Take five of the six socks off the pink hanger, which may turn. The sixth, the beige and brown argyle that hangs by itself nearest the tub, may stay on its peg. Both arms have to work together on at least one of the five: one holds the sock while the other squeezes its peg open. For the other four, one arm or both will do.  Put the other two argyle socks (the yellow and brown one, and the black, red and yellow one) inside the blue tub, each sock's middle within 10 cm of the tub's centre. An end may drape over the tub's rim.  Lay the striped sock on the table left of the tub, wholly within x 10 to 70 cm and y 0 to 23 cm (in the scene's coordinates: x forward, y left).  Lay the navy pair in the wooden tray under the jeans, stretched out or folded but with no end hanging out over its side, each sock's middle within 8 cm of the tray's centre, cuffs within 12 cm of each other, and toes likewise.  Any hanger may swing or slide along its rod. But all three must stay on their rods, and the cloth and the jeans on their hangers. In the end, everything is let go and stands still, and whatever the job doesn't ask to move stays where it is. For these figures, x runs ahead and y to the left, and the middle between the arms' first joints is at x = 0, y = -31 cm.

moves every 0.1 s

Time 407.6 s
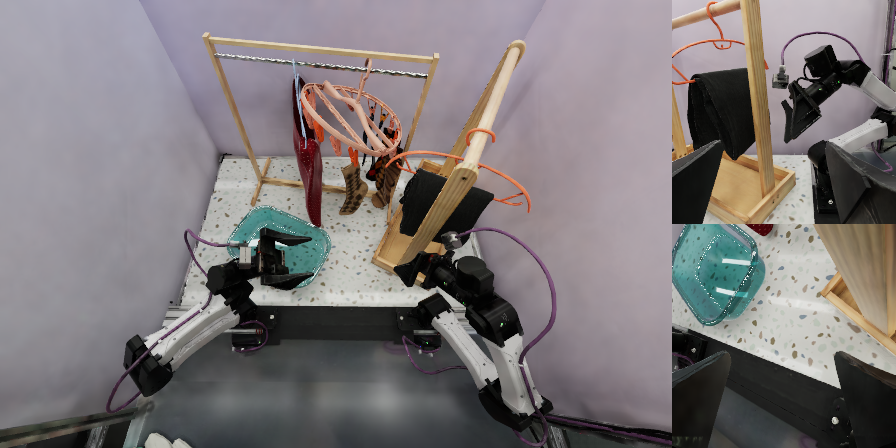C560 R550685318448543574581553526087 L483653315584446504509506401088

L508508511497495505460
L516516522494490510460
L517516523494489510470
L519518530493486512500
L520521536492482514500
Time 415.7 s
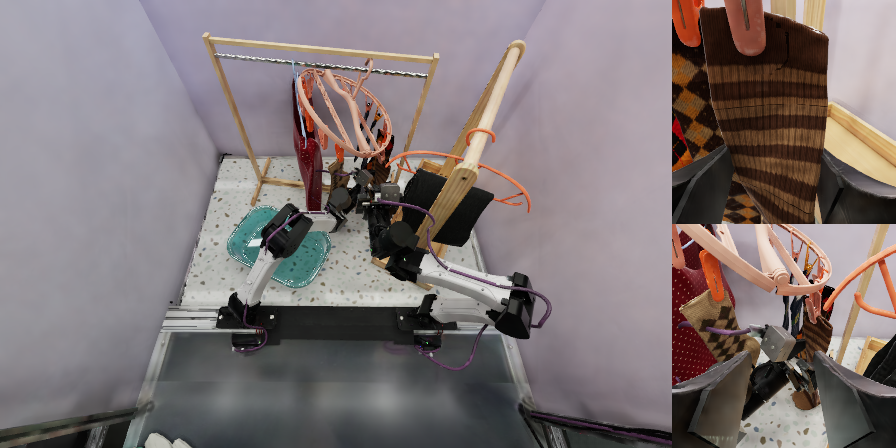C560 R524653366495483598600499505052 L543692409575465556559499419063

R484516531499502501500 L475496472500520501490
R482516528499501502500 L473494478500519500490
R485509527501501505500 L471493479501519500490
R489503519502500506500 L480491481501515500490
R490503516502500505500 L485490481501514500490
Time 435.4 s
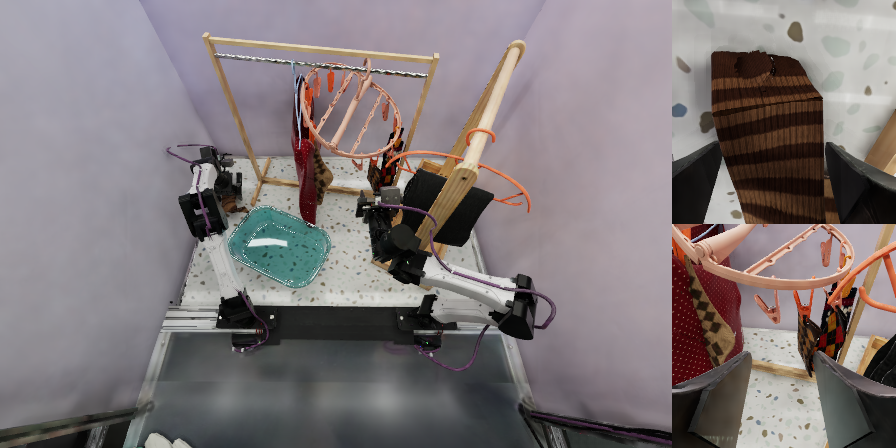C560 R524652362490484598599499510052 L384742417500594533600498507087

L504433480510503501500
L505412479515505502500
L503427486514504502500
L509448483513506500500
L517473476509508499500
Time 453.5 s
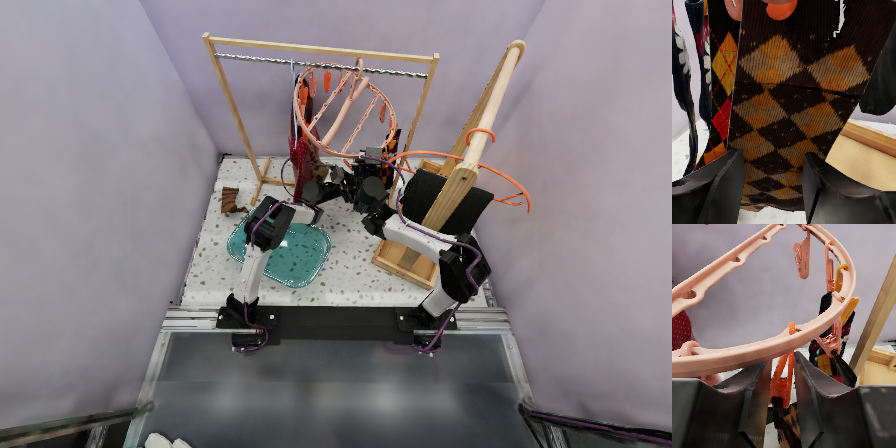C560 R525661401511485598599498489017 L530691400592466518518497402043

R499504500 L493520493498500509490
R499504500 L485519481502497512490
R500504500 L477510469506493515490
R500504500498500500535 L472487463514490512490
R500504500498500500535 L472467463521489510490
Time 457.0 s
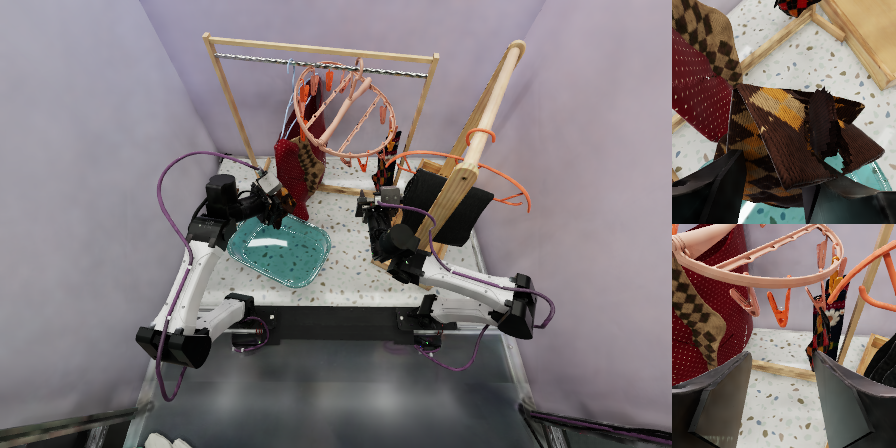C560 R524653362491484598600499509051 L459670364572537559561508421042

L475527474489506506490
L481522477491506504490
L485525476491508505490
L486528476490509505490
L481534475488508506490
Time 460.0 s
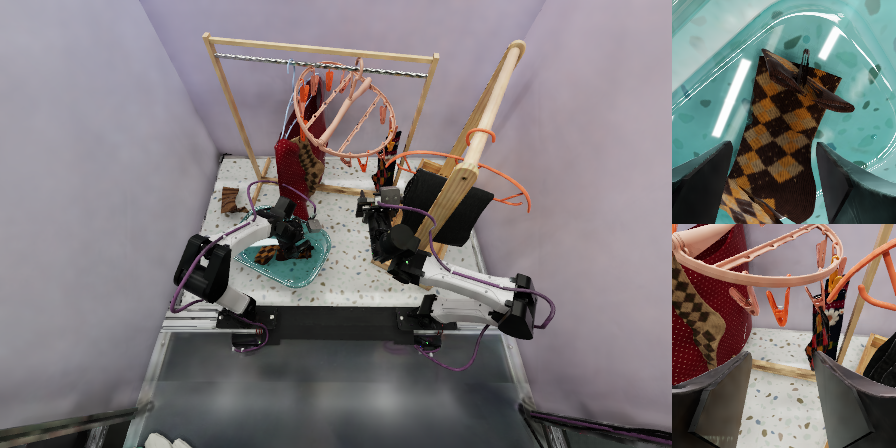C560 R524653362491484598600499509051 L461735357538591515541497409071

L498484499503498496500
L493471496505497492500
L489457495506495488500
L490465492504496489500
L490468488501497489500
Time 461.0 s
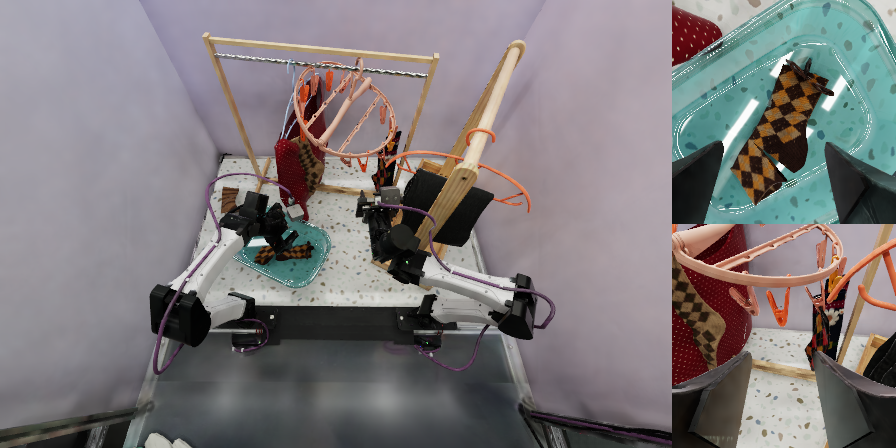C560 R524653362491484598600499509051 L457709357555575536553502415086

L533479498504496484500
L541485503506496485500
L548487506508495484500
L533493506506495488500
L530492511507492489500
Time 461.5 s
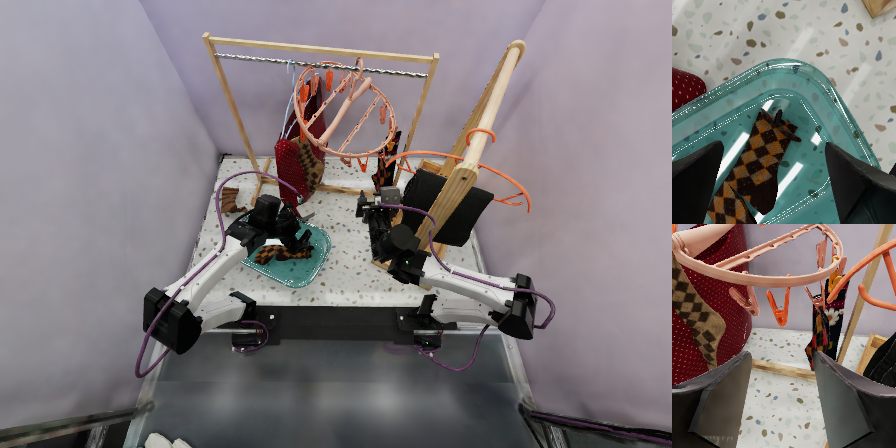C560 R524653362491484598600499509051 L472703356566563542554499416087

L532491514508491489500
L541491513509492487500
L532494511507493490500
L531495516507491490500
L533494518508490489500
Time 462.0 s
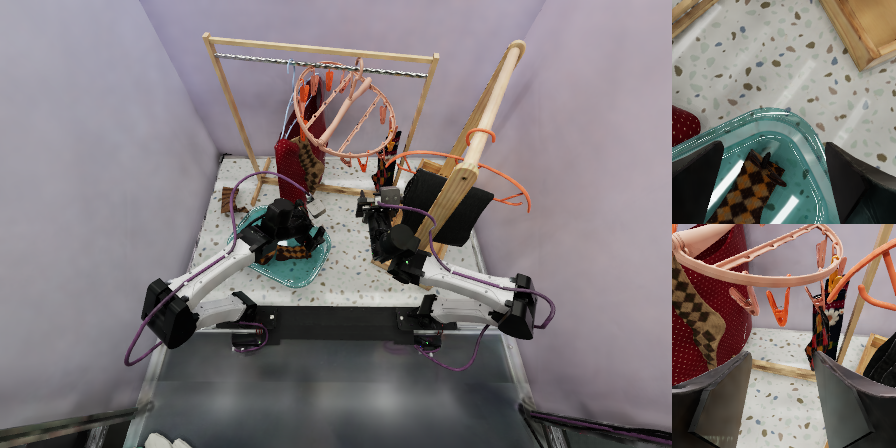C560 R524653362491484598600499509051 L485699358570551551559499419087

L541494517509491487500
L530496514507492490500
L528495520509491489500
L529492526511490487500
L534494528513491486500
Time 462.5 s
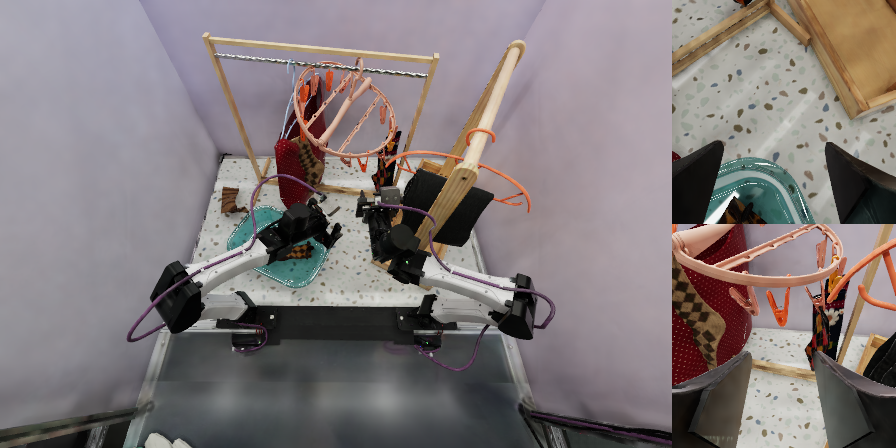C560 R524653362491484598600499509051 L498697362572539558563499422087

L535497532514492486500
L532495537515491485500
L528491539516491484500
L527489540517492483500
L528484541518492482500
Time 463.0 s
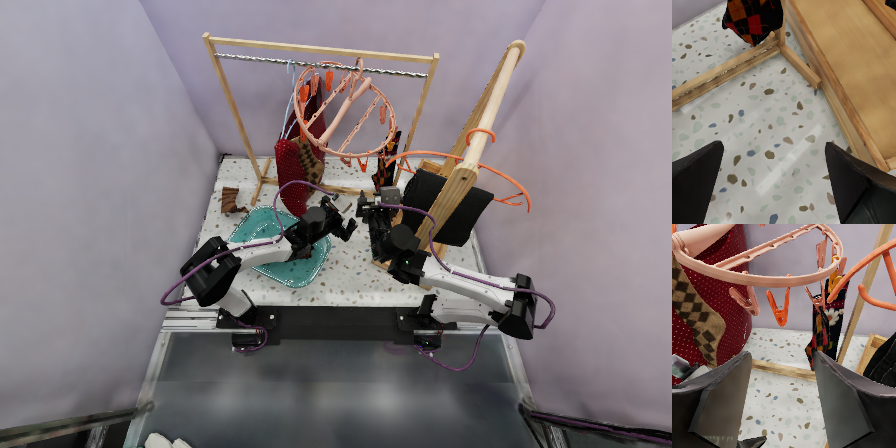C560 R524653362491484598600499509051 L511703374570522567569500428087

L528480540519493482500
L529476541520493481500
L529472541521494480500
L527472539520494481500
L518474527516495486500
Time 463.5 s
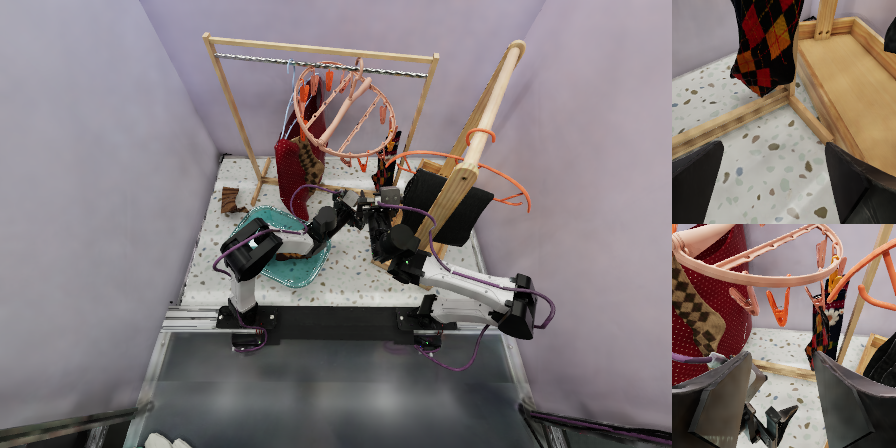C560 R524653362491484598600499509051 L523704389568500573573499432087

L513476522514496488500
L510477519513497490500
L512481520512498491500
L509490518510498494500
L506493515508498495500
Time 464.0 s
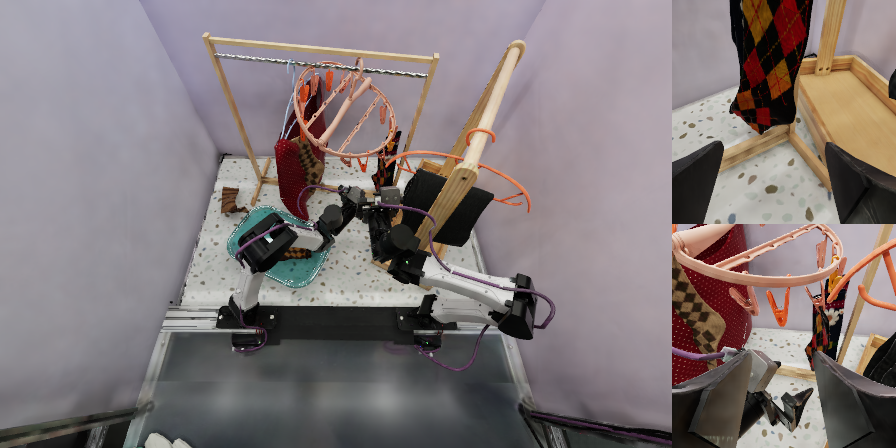C560 R524653362491484598600499509051 L529700395566485574574497433087

L503492513508498496500
L502491512507498496500
L501492512507498497500
L501494512506498497500
L501495512506498498500
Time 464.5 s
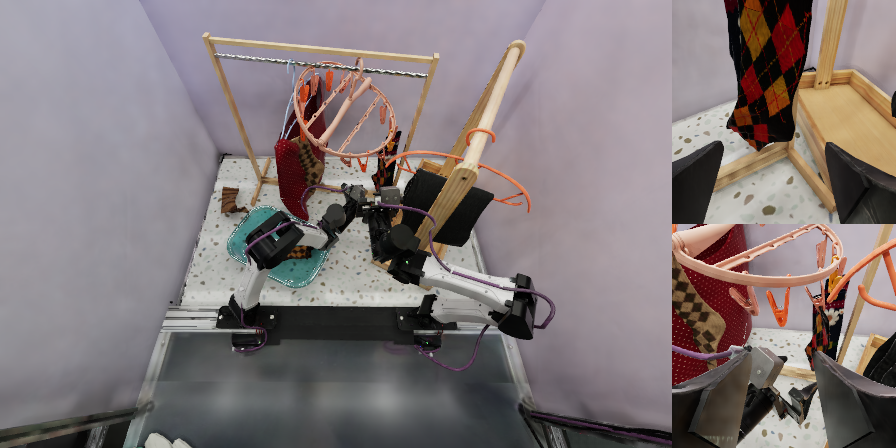C560 R524653362491484598600499509051 L532698398565479573574497433087

L499497509505498499500
L497497507505498499500
L495497505504498500500
L495497505504498500500
L495497505503498500500
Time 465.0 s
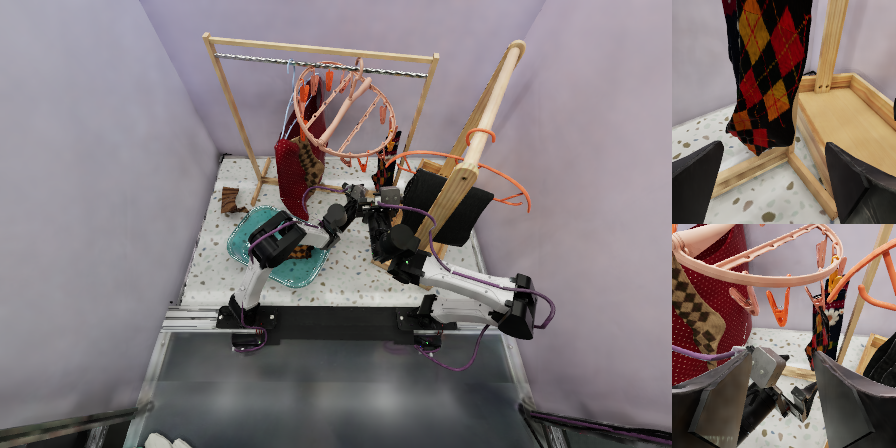C560 R524653362491484598600499509051 L533698398565478573574497433087

L495497505503498500500
L496498504503498500500
L497499504
L497500503
L497500503
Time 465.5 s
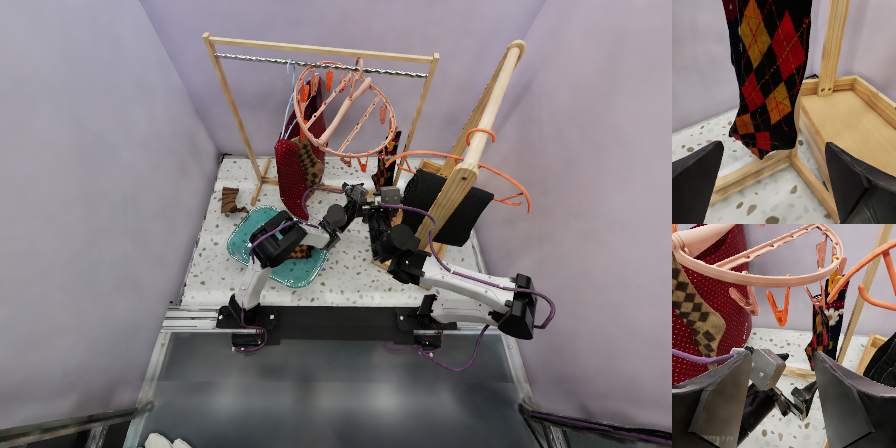C560 R524653362491484598600499509051 L533698399564476573575500434087

L498499502
L498500501
hold
hold
hold
L504504500499492500479
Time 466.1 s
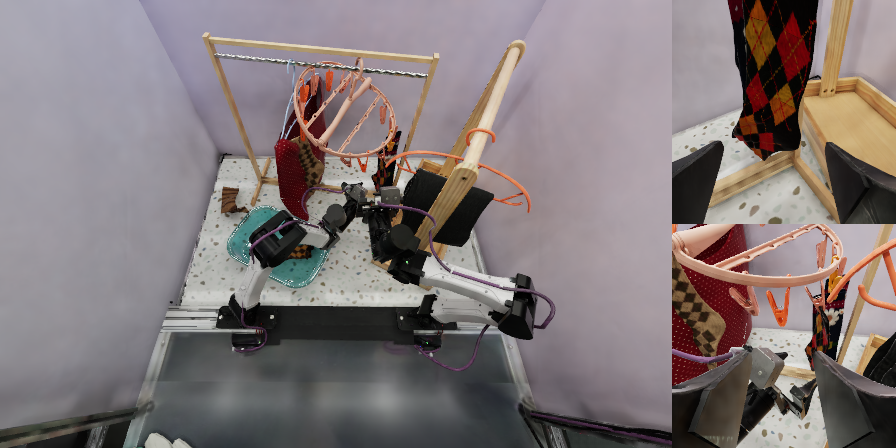C560 R524653362491484598600499509051 L532697399564475573575500434087

L507506500498484500479
L511509501498477501485
L515513497497474502500
L515513508497477503500
L511513522496479504500
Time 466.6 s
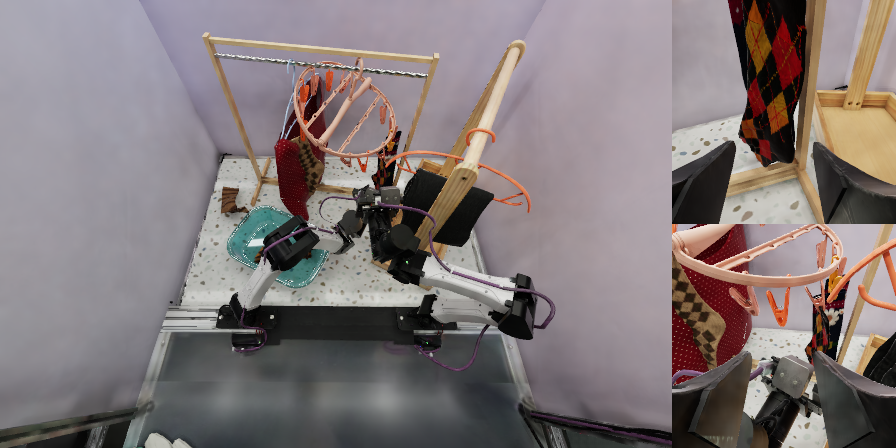C560 R524653362491484598600499509051 L538697401543473586589498454066

L509512536496485504500
L509511542496491505500
L506513530496496506500
L502516518496498507500
L502517504496500506460
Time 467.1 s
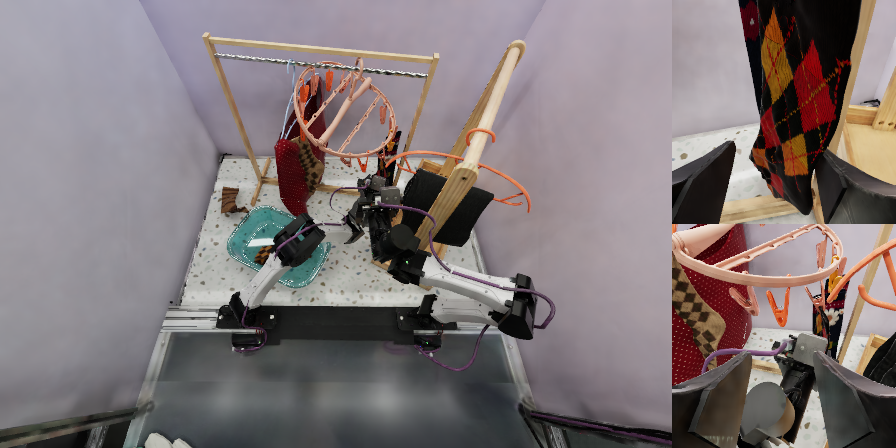C560 R524653362491484598600499509051 L539697413532474591594497466061

L505514499497501505460
L505512498497502504460
L505510498497502504472
L505509498498502503476
L504506498498501502491
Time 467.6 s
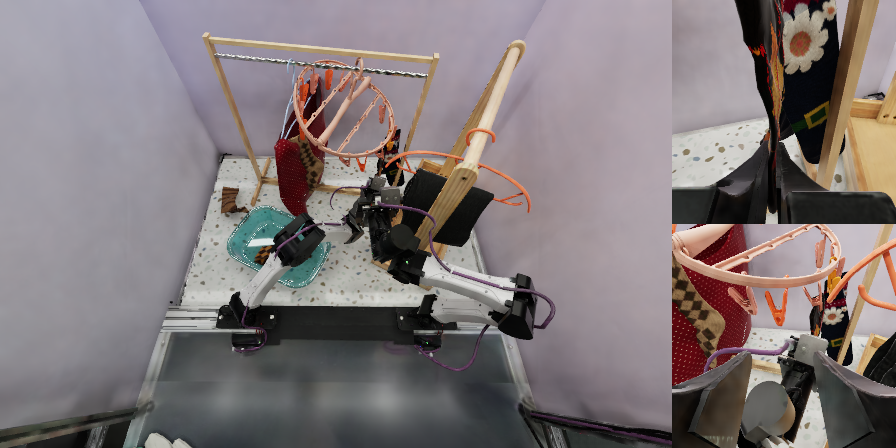C560 R524653362491484598600499509051 L539699413533476591594499466006

L504505498499501502495
L504505498499501502495
L503506497499501502495
L502493497500501501495
L500481498502501500495
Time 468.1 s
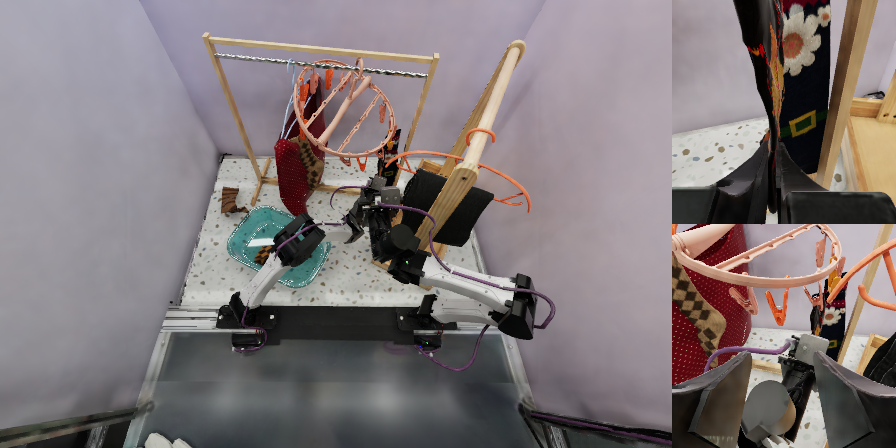C560 R524653362491484598600499509051 L539699413533476591594499466006

L498469497503501500495
L496457497504501499495
L483456490504505496495
L469456483503509493495
L469458484504508491495
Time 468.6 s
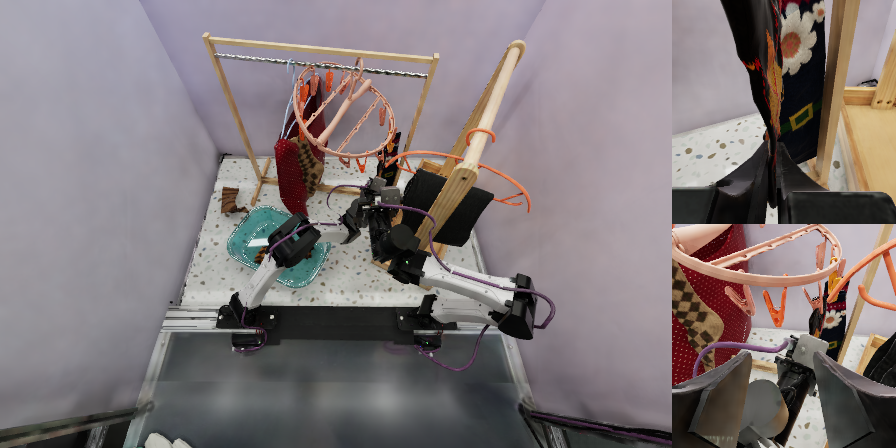C560 R524653362491484598600499509051 L537698409540480589591504460006

R495504514498505500500 L471460480502509484495
R491508528495510500500 L474463476500509477495
R491508529495510501500 L477464476500508478495
R493512532494513501500 L480471480500506479495
R496515529494513501500 L485477486502504480495
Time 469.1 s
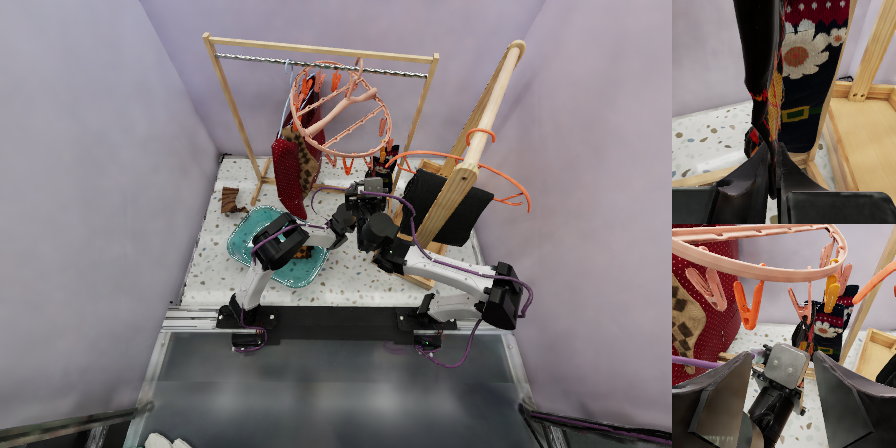C560 R519657369496489599600495504051 L531697403546482587587493452006

R500504528496514505500 L485483487503503482495
R502502521497511505500 L486482491503502485495
R503505517497509503500 L488486494503501488495
R504505515497508503500 L490488497503500490495
R503503516497509503500 L490491498504500492495
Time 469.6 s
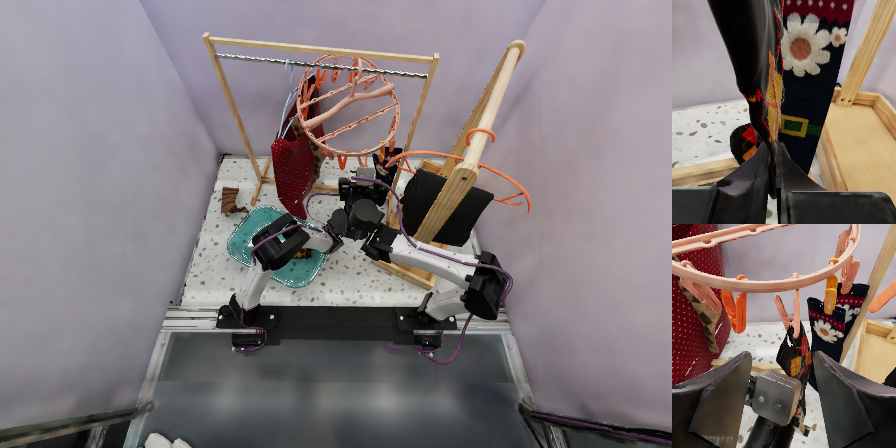C560 R516658377507493600600498493051 L529699399546477586585483450006

R503504516497508502500 L491495499504500493495
R503505513498508502500 L492498499503500494495
R504505512498507502500 L492502499502500495495
R504504511498507502500 L492505499501500496495
R504503512498507502500 L492508499501500497495
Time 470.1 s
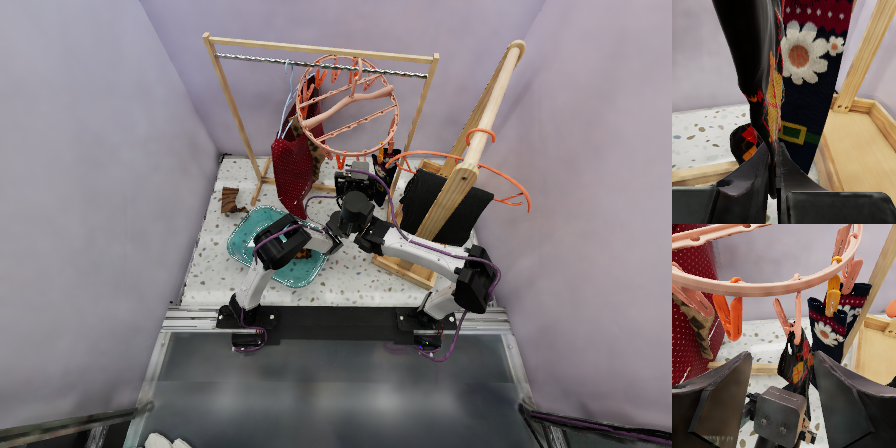C560 R515660381512496599599498487051 L528698399545473585584481449006

R505502510499507502500 L493509500
R506502507499506502500 L493508500
R506502505499505501500 L494508500
R507500504500504502500 L494507499
R507499504500504502500 L494507499
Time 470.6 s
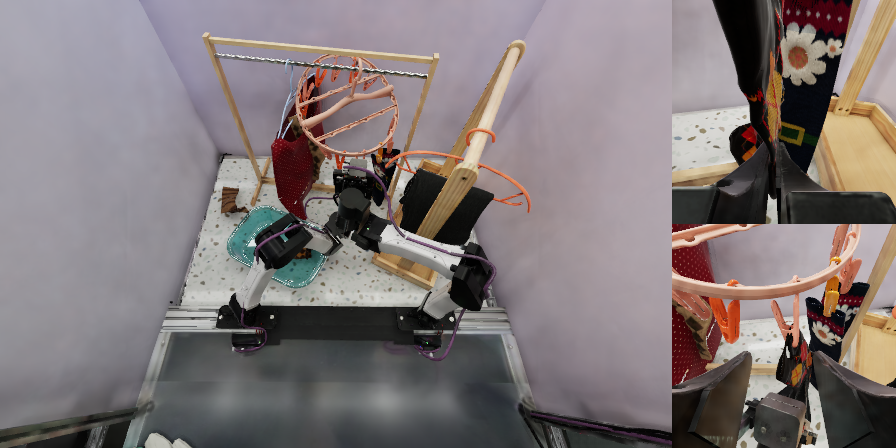C560 R515660383515497599599498485051 L527699400545472585584481450006

R507500504500503502500 L494507499
R505500503500503501500 L494507499
R503500502 L495507499
L498507499
L500506500
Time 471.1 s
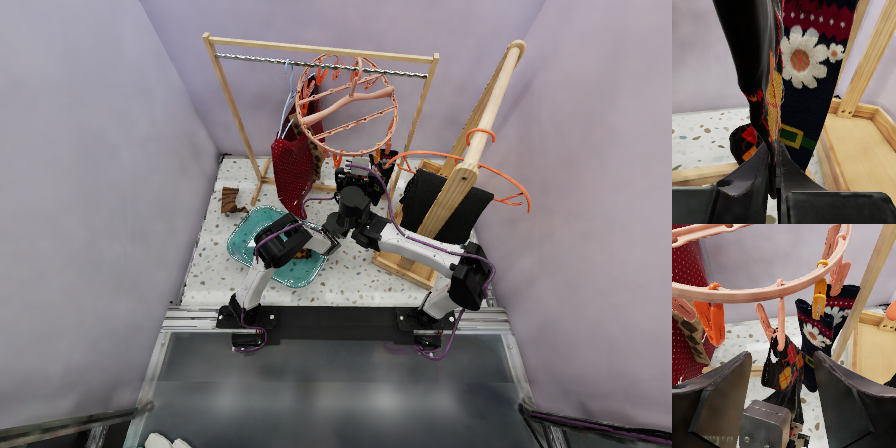C560 R516660384518498598598499482051 L525699400543471585584480450006

L502505499
L502505499
L502505499
L502505499
L501505499
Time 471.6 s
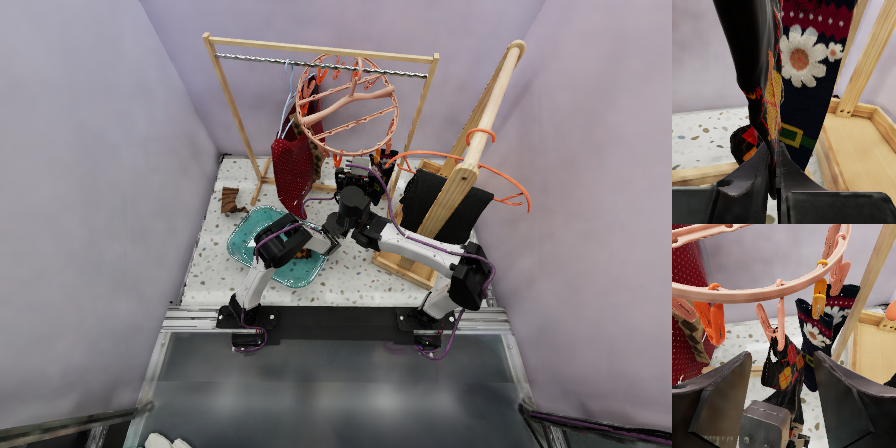C560 R516660384518498598598499482051 L525699400544471585584479450006

L501504499
L501504499
L501504499
L501504499
L501504499
L501504500
L501504499
L501503500
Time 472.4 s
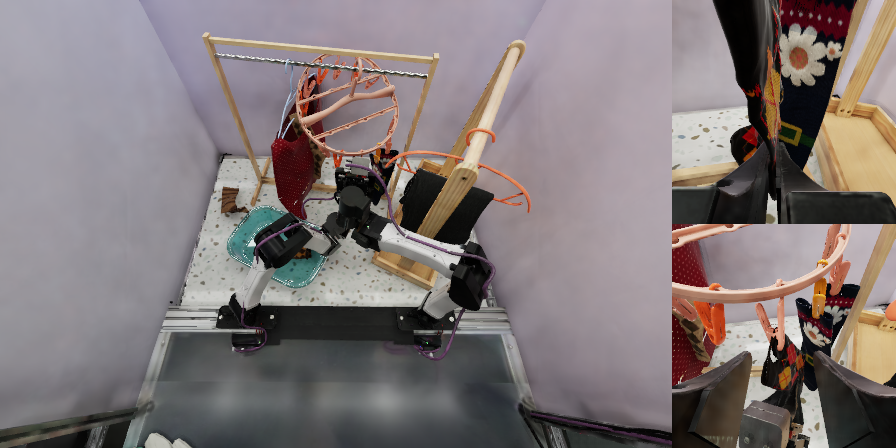C560 R516660384518498598598499482051 L525699400544471585584479450006

L501503500
L501503500
L501502500
L501502500
hold
R498505510499504499500
R497509520498508497500
R496514529497512496500
R497519530496513494500
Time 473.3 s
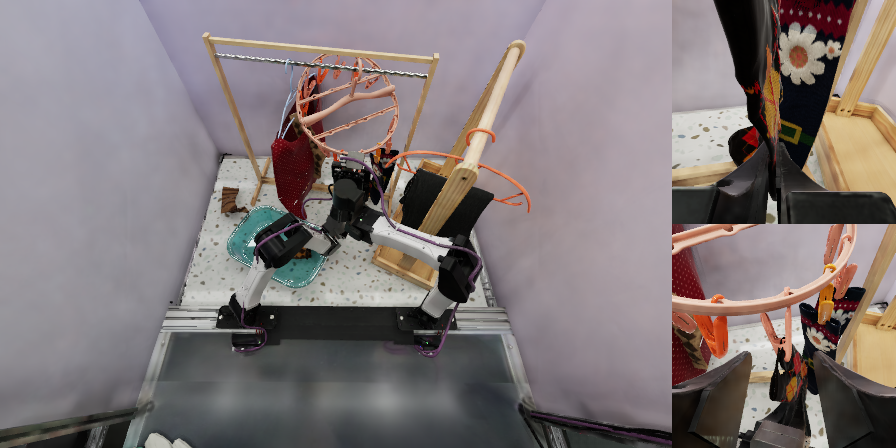C560 R514662390525498597597497475051 L525700400544471585584479450006

R500515520497511495500
R505508516498507496500
R509502513499505498500
R510498515499503499500
R506500511
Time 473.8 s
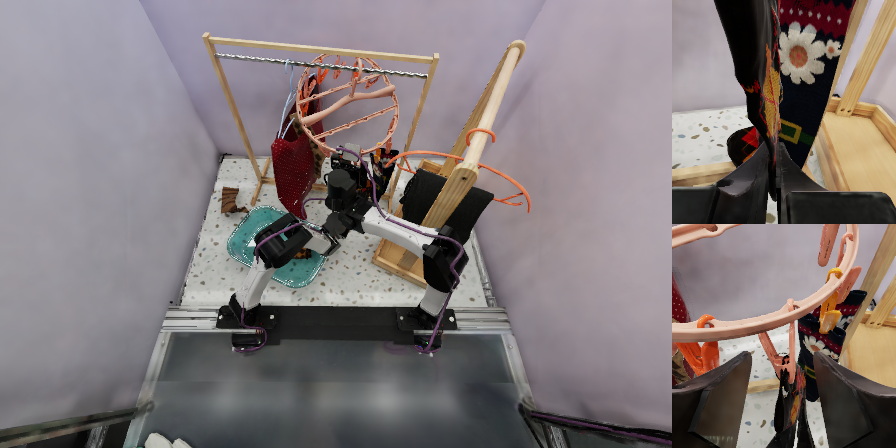C560 R517664398533499594594495467051 L525700400544471585584480450006

R503504509498500497500
R500507508498499497500
R500507509498499497500
R501505510
R501504510
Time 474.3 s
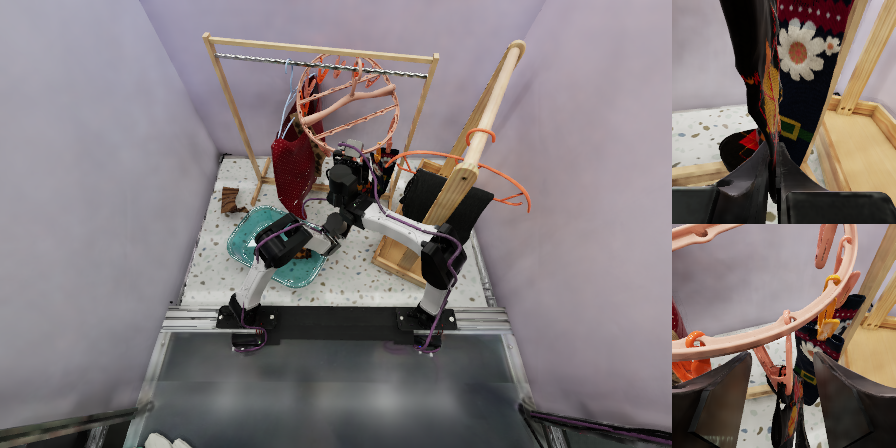C560 R518664401534499594594495466051 L525700400544472585584480450006

R500504510 L500498499
R499504508 L500498499
R498504505499498498460 L500497499
R497503503499498499460 L500497499
R498502501499499499460 L500497500
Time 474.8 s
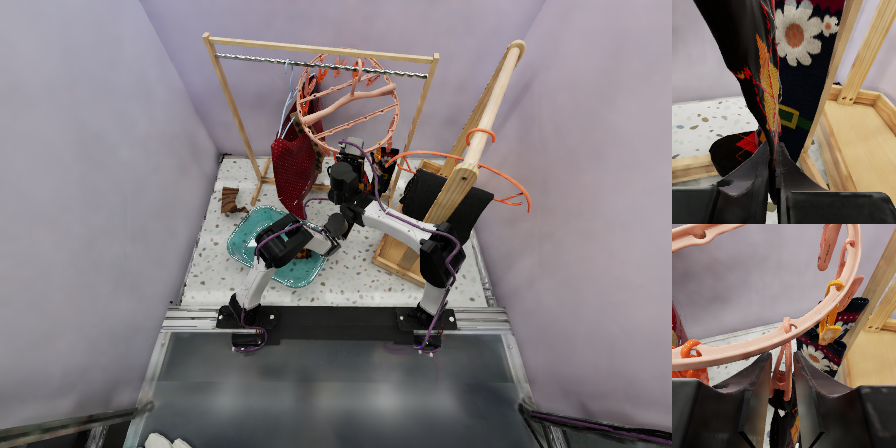C560 R519665403534500594594494466017 L527706399547478586584482449006

R498502501499499499483 L497489501503498496495
R498503501499499499484 L494471504506497492495
R498503501499499499485 L493466505507497491495
R498503501499499499486 L493467505507497491495
R498503501 L493469504506497492495
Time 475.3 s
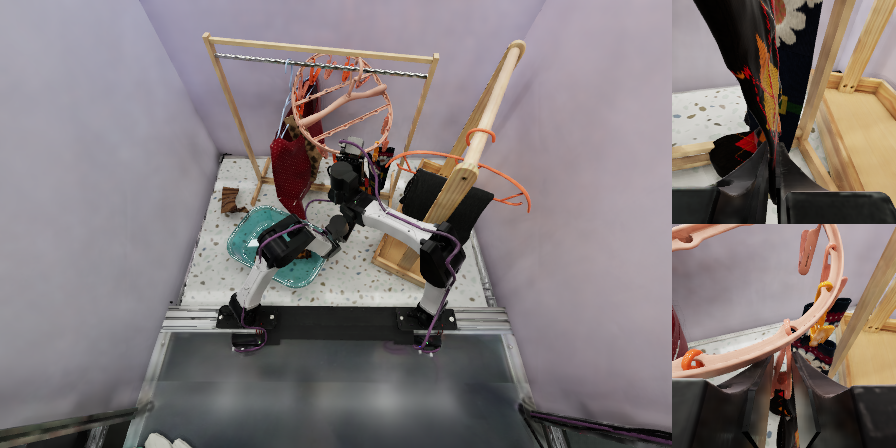C560 R519664403534500594594494466015 L527707398547479585584483449006

R498503500 L495472504505498493495
R498503500 L497476502504499494495
R498503500 L498481502503499496495
R498503500 L499487502502499497495
R498503500 L499495501
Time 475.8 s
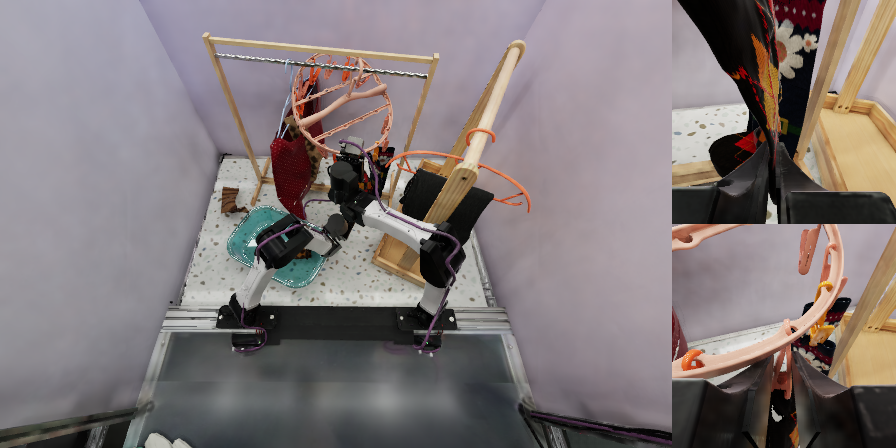C560 R519665403534500594594494466015 L526701399545472585584480449005

R498503500
R498503500 L500505501
R498503500 L500505500
R499503500 L500505500
R499502500 L500505500
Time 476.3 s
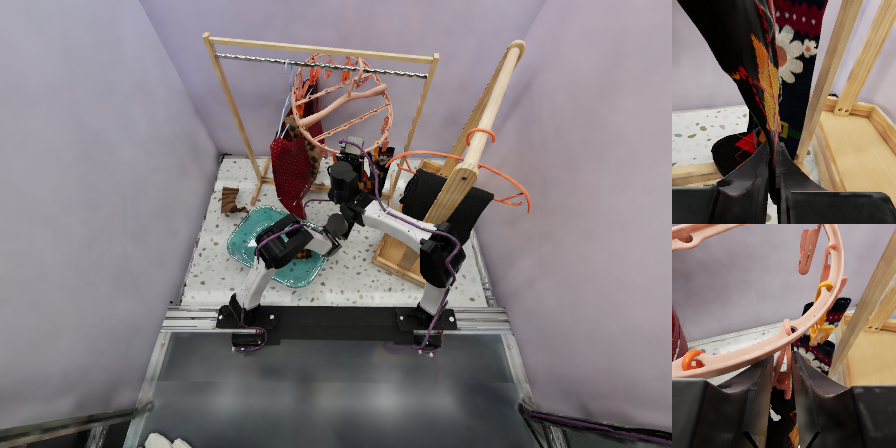C560 R519665403534500594594494466015 L526700399544471585584479450005

R499502500 L500505500
R499502500 L500505500
R500502500 L500505500
R500502500 L500505500
R500502500 L500504500
R500502500 L500505500
R500502500 L500504500
L500504500
L500503500
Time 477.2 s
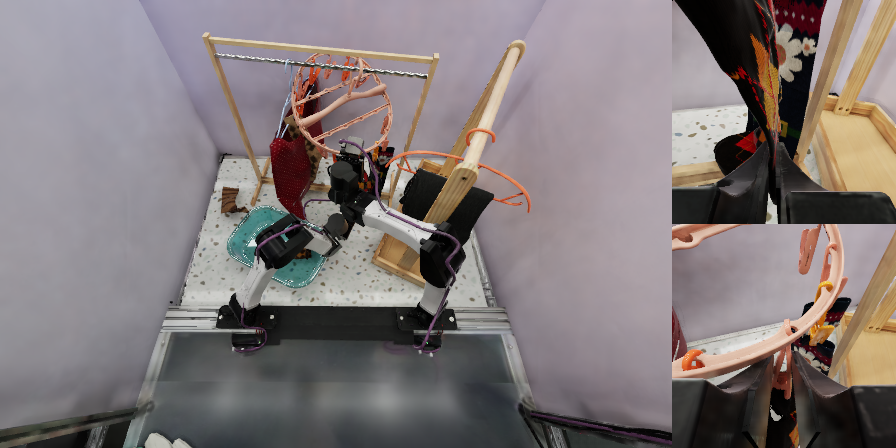C560 R519665403534500594594494466015 L526700399544472585584479450005

R500502500 L500503500
L500503500
L500502500
hold
L497508492496501502495
L493515485493501504495
L483512479492503507495
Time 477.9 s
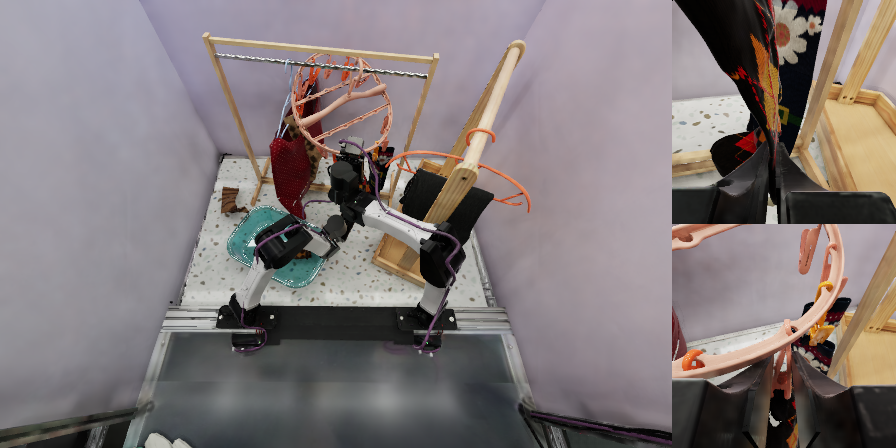C560 R519665403534500594594494467015 L524705397545478586585481451005

L477499478493506507495
R500502500500500499538 L470480483496509506495
R500502500500500499538 L468470486499514506495
R501501500500501500534 L475476491500512505495
R504493499502502502500 L479480489499514508495
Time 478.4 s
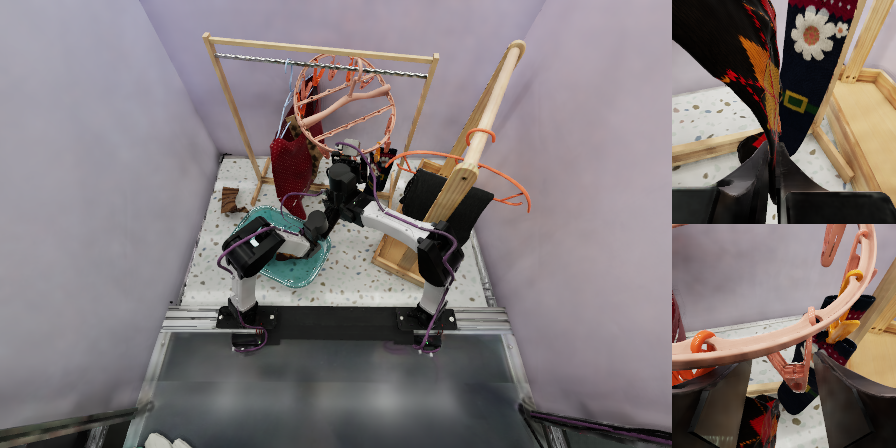C560 R517668404530502595595489470052 L510698393553486584582486445006

R506488498503503503500 L483480486498515509495
R505488498503503504500 L482481484497515511495
R501488488503503504500 L480474483497513511495
R498488479503503503500 L480470483497512512495
R495489471503503503500 L478466483496512513495
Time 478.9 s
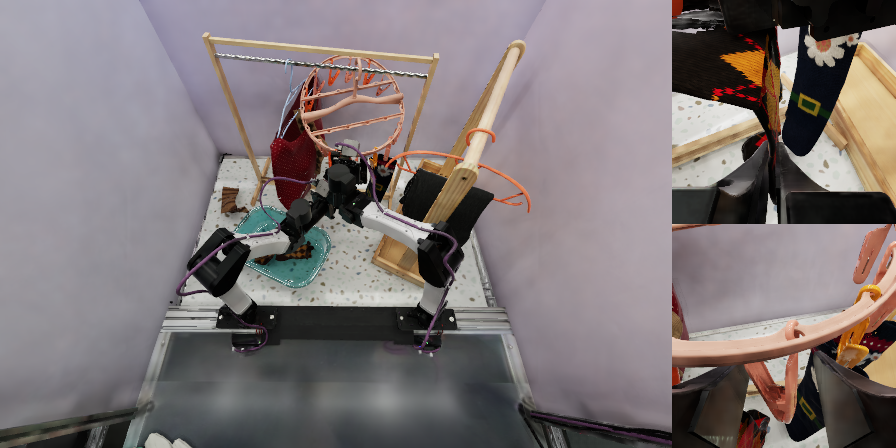C560 R516667402531501595595491469052 L502690388566499575575492434006

R498491474502503502500 L484472489498508509495
R500495473 L483472490498508508495
R501499473500502500500 L482468489499509508495
R499502469 L475464487498510509495
R500495464501497500500 L469462483498510508495
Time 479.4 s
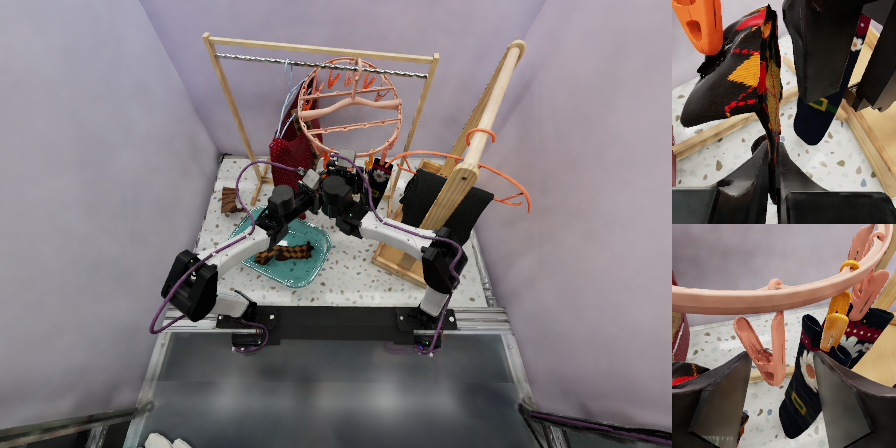C560 R514667393531500595595491469052 L492683385570510571571496430006

R505486463504494502500 L468474477496512509495
R511479463506492504500 L467493473492513511495
R510478474507494505500 L480505478492511509495
R509478477507492505500 L480505478492511508495
R508482479507489504500 L478502477492512508495
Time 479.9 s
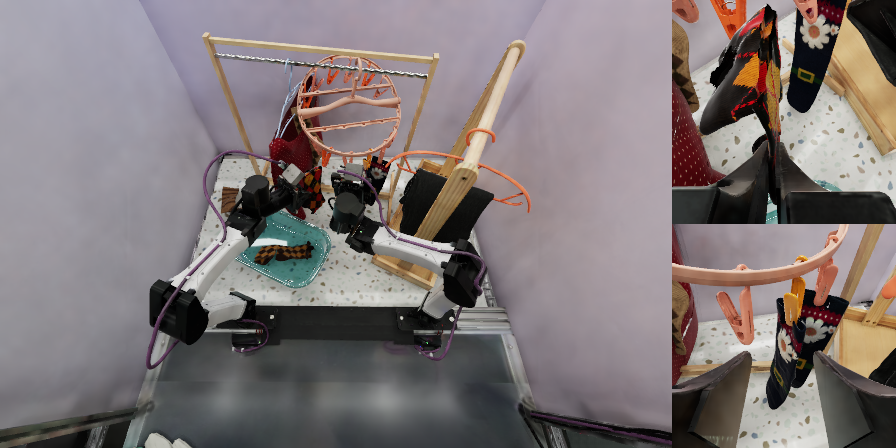C560 R516663381525497597597493475052 L479675379574518565566498425006

R510484475507486503500 L469497476493512508495
R505482481506488504500 L477492482496510506495
R504478480507487505500 L478497480496511506495
R503481479507486504500 L477504480494512506495
R505486475506484501500 L468507480493512507495
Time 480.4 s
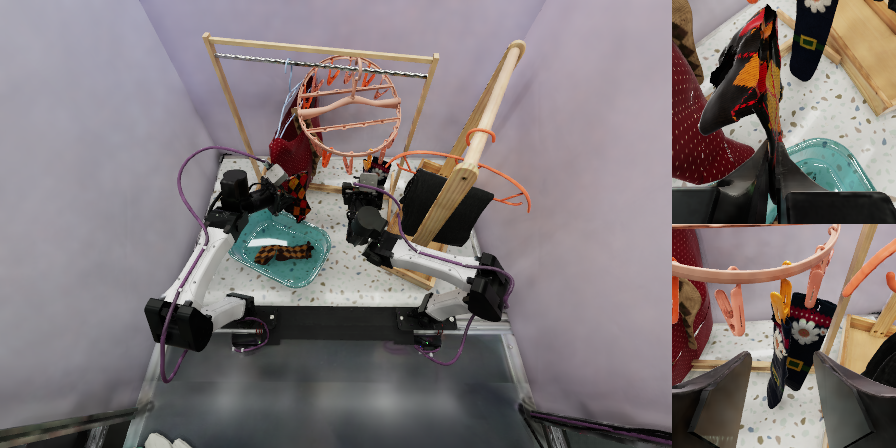C560 R521659372512492599599496488052 L464674374576530558561498421006

R506483472507483502500 L461507482494512507495
R507479472508482503500 L464508480495514507495
R506482472508482502500 L466512479494515506495
R500489481506486500500 L481513483493514504495
R495494490504490499500 L486521481493514505495
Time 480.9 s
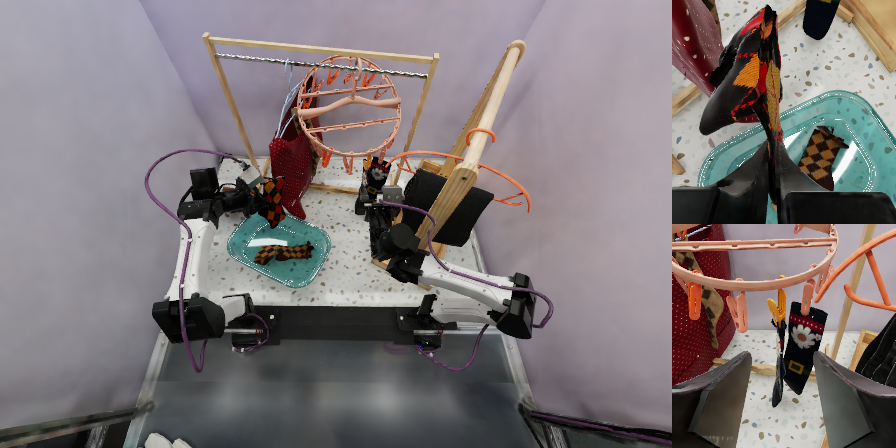C560 R526652362496484599600501504052 L447676371575540553557500418006

R490500497502493498500 L488527479493514506495
R490504500501495497500 L485530480494513507495
R491504500500496498500 L491536482495510509495
R492503500500496498500 L503540483496510510495
R493503500500497499500 L510546483497509511495
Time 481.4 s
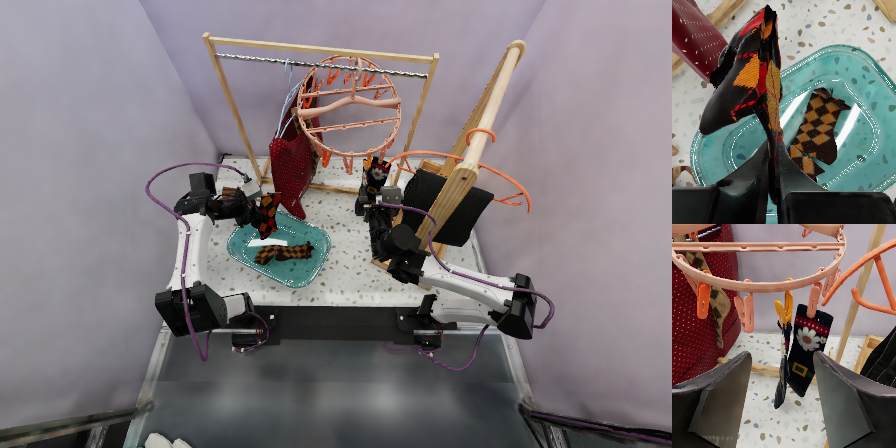C560 R525652362493483598600499507052 L442688365574552543549501413005

R495502499 L509537487497506509495
R497502499 L509534491500505510495
L510534494501505511495
L512537493500505511495
L514540492500505511495
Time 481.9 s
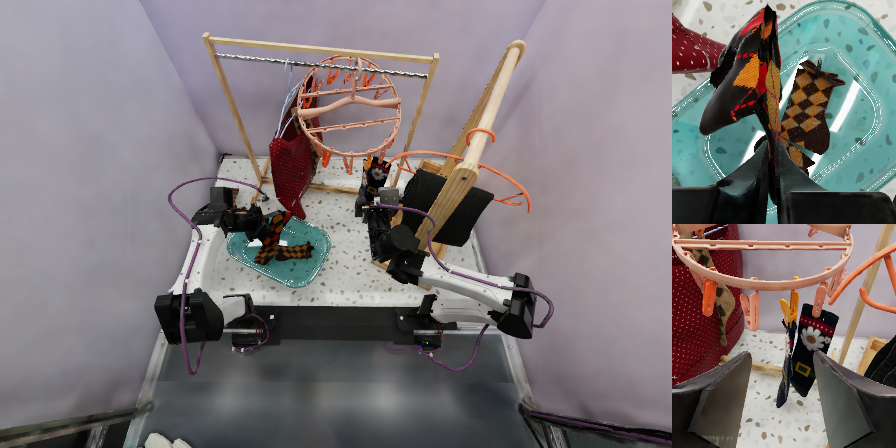C560 R524653362491483598600498509052 L446703359570562536542505409005

L513540493500505512495
L512532495500503510495
L513532494500503510495
L514534494500503511495
L513531494500503509495
